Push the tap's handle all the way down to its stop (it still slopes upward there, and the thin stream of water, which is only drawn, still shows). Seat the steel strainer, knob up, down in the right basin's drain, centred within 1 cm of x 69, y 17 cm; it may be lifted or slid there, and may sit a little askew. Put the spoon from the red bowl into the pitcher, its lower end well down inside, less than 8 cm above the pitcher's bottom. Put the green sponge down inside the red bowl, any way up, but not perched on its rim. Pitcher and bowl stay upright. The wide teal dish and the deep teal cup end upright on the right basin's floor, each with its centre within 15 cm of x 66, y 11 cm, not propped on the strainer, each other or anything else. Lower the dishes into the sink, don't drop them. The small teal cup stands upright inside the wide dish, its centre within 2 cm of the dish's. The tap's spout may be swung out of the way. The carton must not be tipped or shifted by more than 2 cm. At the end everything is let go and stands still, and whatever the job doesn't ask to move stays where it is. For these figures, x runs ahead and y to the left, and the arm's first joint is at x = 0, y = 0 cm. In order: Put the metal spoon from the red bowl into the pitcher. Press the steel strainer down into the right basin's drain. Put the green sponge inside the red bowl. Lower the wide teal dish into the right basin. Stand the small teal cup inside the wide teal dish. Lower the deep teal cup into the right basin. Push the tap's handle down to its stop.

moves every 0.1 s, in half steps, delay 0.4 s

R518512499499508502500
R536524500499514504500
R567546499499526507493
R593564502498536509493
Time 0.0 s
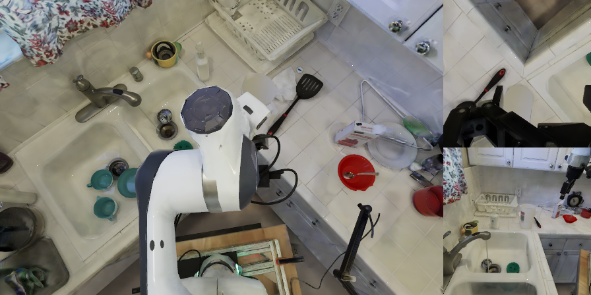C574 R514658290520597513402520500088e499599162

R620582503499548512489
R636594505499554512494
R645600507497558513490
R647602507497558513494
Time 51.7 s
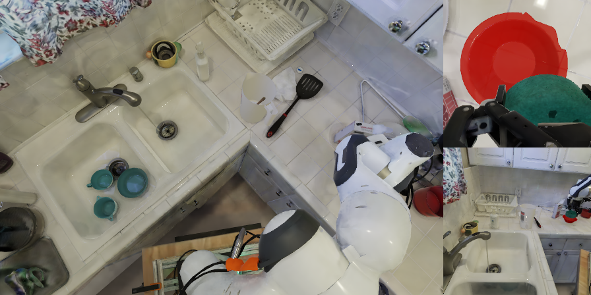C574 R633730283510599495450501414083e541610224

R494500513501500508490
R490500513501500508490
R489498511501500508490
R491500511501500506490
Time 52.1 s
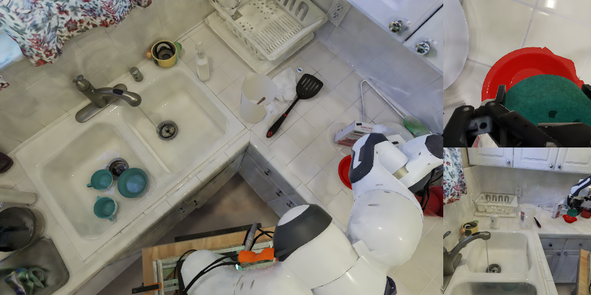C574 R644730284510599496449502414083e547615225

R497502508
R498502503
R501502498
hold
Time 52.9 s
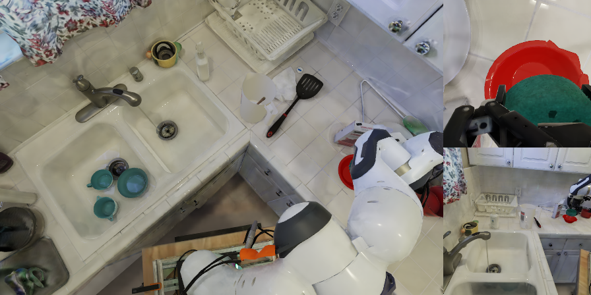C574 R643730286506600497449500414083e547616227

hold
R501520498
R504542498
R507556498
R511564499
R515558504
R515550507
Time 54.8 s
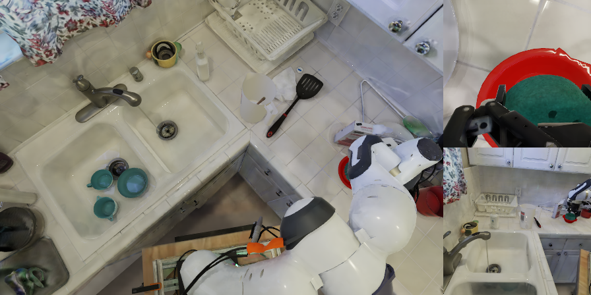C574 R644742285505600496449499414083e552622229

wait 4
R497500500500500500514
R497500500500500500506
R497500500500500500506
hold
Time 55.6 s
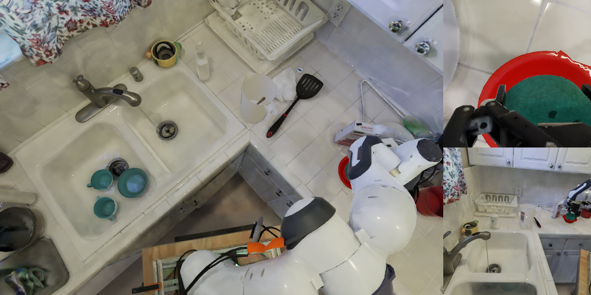C574 R644743285506600497449500414083e552622229

hold
hold
hold
hold
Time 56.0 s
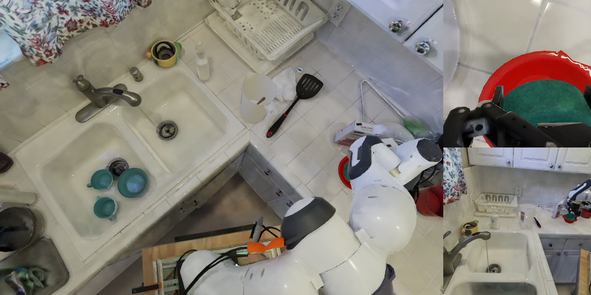C574 R644743285506600497449500414089e552622229

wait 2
R505498494
R510496490
R517496488
R521494486
R519494492
R514494498
R510496503
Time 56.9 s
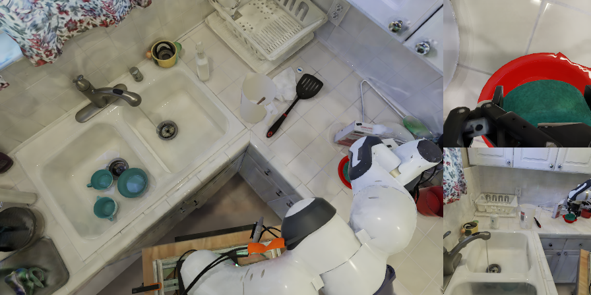C574 R645743284506600497448500414089e552622229

R508496506
R509496505
R509496505
R508498503
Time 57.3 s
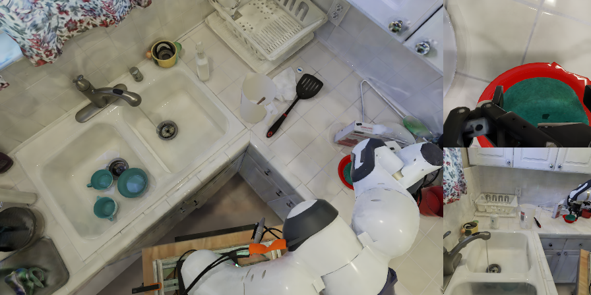C574 R646743282506600497448500415089e553622228

R504500501
hold
R501504498
R500504497
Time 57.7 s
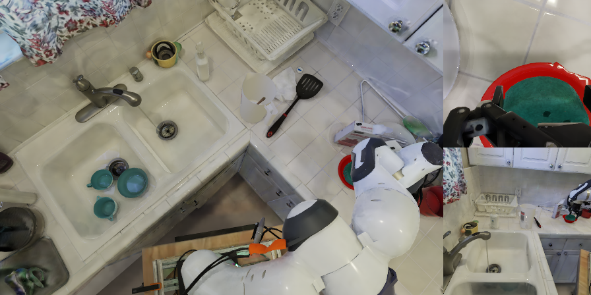C574 R647742283506600497448501414089e553622228

hold
hold
hold
hold
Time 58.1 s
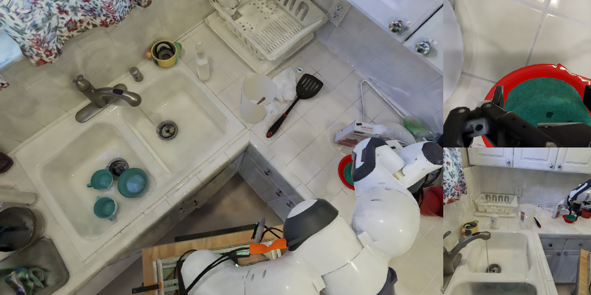C574 R647742283507600497449501414089e553622228

hold
hold
hold
R501472498
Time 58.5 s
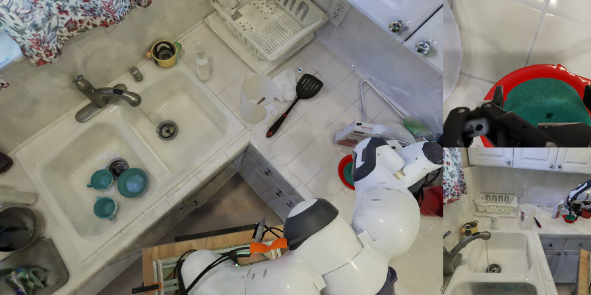C574 R647742283506600497449500414089e553623228

R504444495
R495422496
R484410498
R447428506498502499494
R411454516497504498494
R363484529494508498489
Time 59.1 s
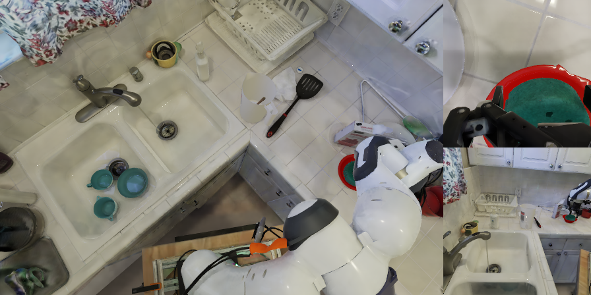C574 R648739283506600496449500414089e553622228

R327500532492512497493
R310506534492514494488
R307504532493514489493
R307502529494514488488
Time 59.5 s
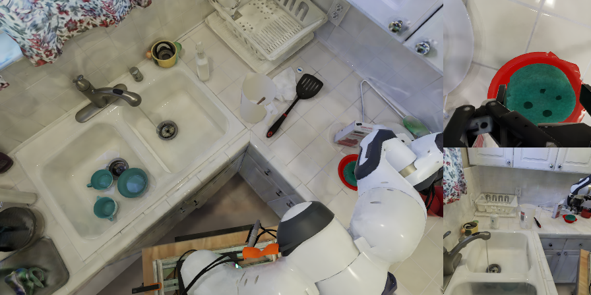C574 R644730285506600496448499414081e548617227

R308502527496514489493
R311502527497514488487
R314502527499514489493
R317502526499514489488
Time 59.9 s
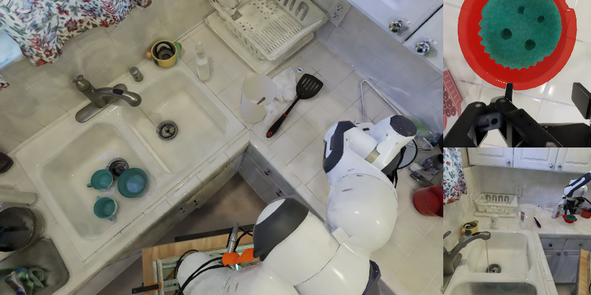C574 R618732293506599489444494417067e537610229

R320504529499514489493
R321504527499514489488
R322504523497514490493
R321504517496514489488
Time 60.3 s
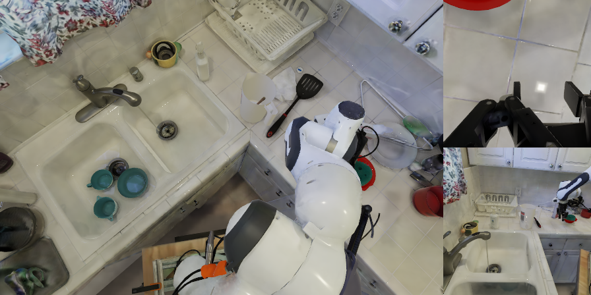C574 R590733300508598483439491421052e526605229

R322502510493514489492
R321500502496516489489
R322500497499516489495
R325498490504516488500
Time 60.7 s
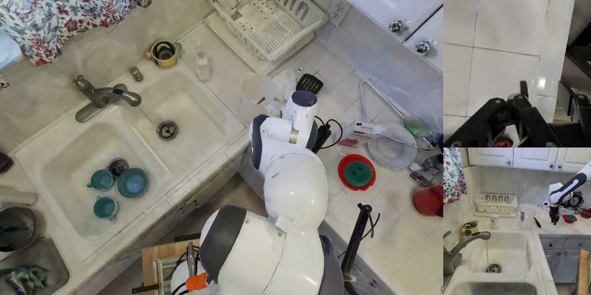C574 R563735307510598481435492425038e518602230

R326498482510516487500
R326498475516514487500
R327498471518514486500
R328498469521514486500
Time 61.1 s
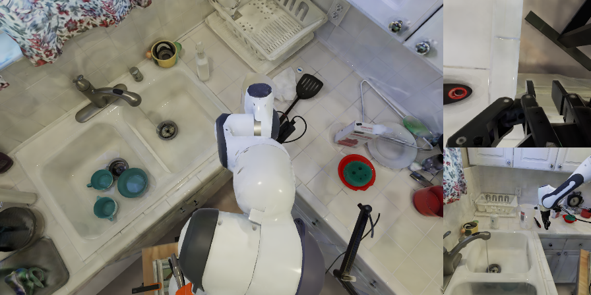C574 R535737311511597478430492429026e511601232

R329498468524514486500
R331500466525514487500
R331502466525514487500
R332502467524514489500
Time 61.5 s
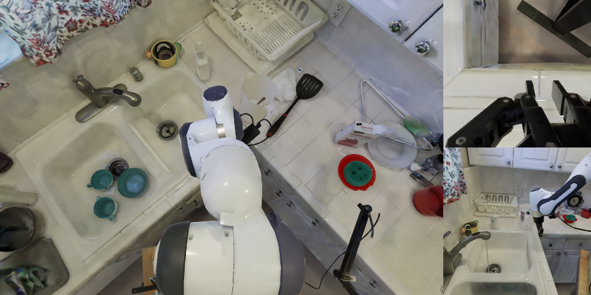C574 R507737311515597480426498433026e503600230

R332504467526514490500
R333504470525514491500
R330508473523514493500
R326512478522514492500
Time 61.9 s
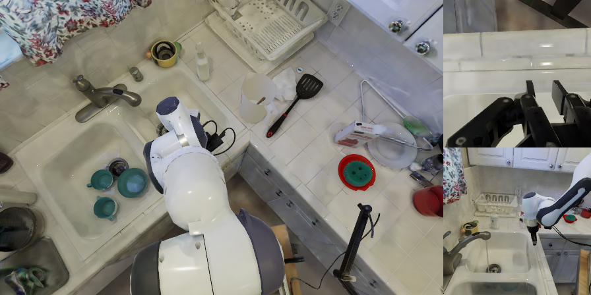C574 R479738307520597487422508438026e496599228

R324514481519514492500
R324516481517516491500
R321518482516516490500e424548558
R320518483516516490500e414556557
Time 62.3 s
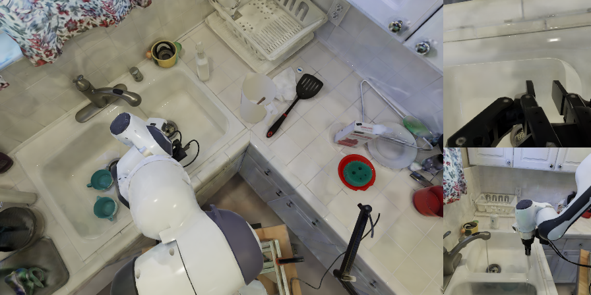C574 R453737302525597497420519444026e489599228

R319518485516516490500
R323530486517516488500
R325542487517516488500
R340566484516516490500
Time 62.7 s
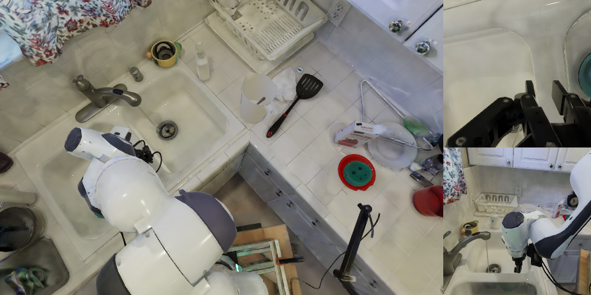C574 R426737298529596505417527451026e480603233

R354586479515516491500
R375618475512514491500
R388640471509514492500
R409652470508512493500
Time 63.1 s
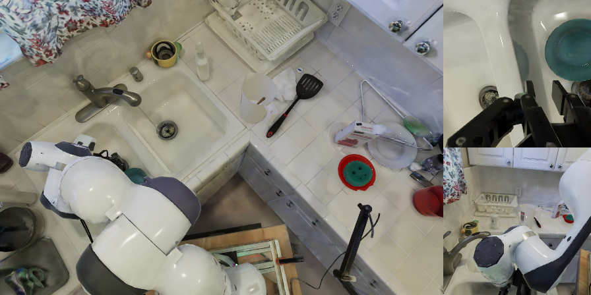C574 R399739294534594511416535458026e467613239

R425656469507510495500
R445630477507508495500
R455604483505506497500
R466560491506504499500
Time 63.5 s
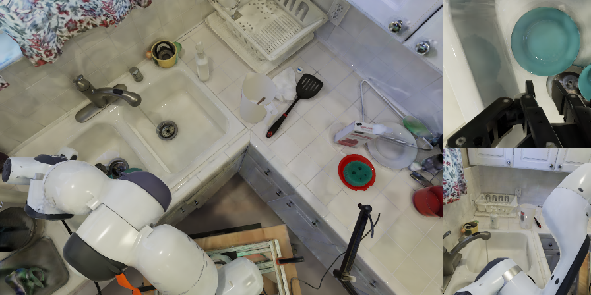C574 R381754289537592513415540465026e452628244

R476528499506504499500
R483506502506502499500
R487498500
R491498495
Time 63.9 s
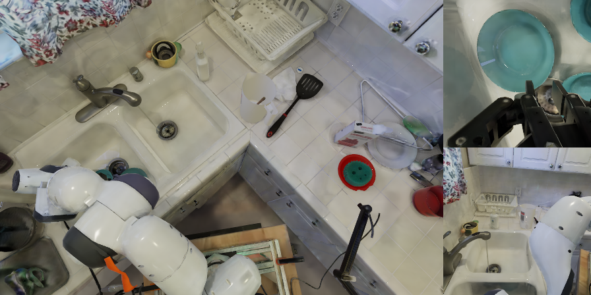C574 R375774285540591512415542468026e442643246

R493500492
R495502493
R498502496
hold
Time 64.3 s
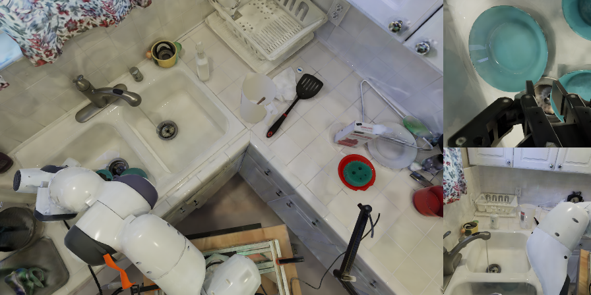C574 R373776286540591512414542469026e440647246

hold
hold
hold
hold
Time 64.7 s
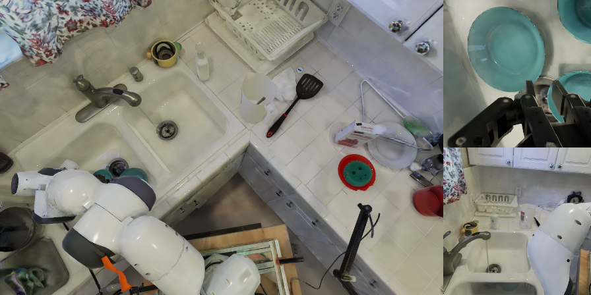C574 R372776284541590514415543470026e439647245

hold
hold
R505520491
R510540485497500498500
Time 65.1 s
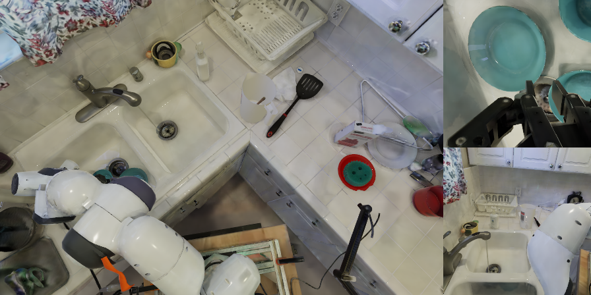C574 R372776285541590514415543470026e439648245

R516562480
R519576476495500496500
R516576482
R510568490
R506558499
R503552502
R502544504
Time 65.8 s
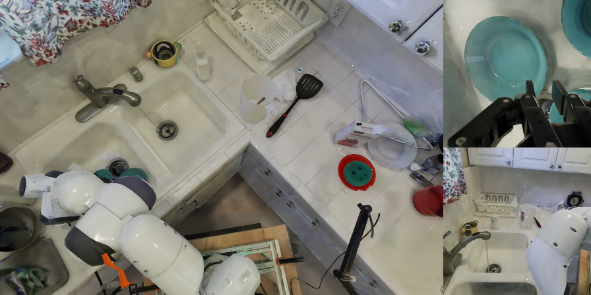C574 R376783282544589512416546470026e438651246

R501540506
R498532506
R496526505
R492518504
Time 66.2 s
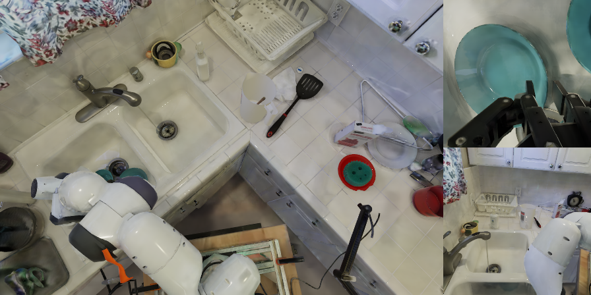C574 R379792281545588511417547469026e437656247

R490512503
R489508501501500506500
R489508501501500506500
R489508501
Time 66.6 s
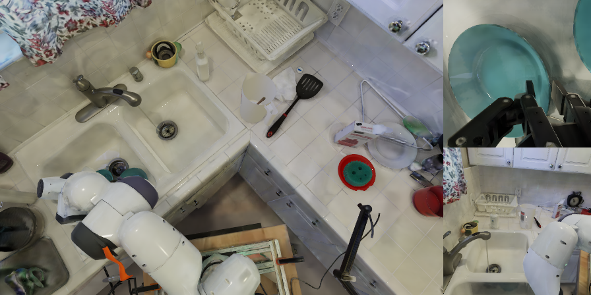C574 R381796281545588511417547469026e437658247

R490508500
R490506500
R493504499
hold
hold
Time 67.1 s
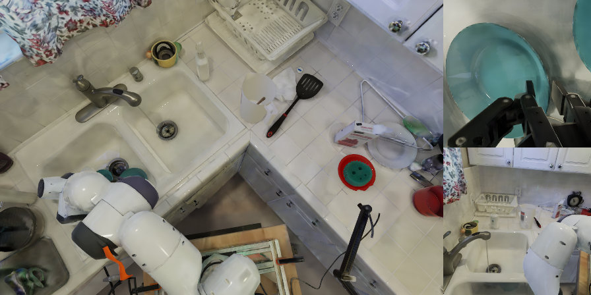C574 R381797282545589511417546469026e437659247

hold
hold
hold
R501500498500500500474
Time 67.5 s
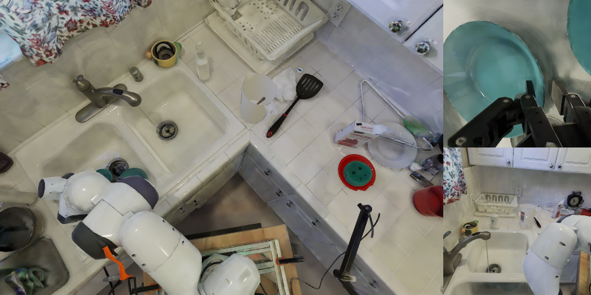C574 R379797282543589512416545469026e437659247

R501498498500500500474
R501498498500500500477
R503498500500500500488
R503500500500498500495
R503500500500498500495
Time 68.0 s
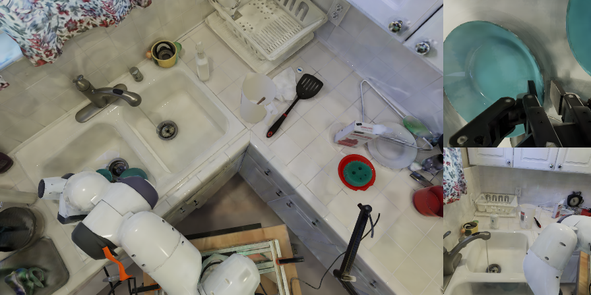C574 R379797282543589512416545469018e437659247

R503500500500498500495
hold
hold
hold
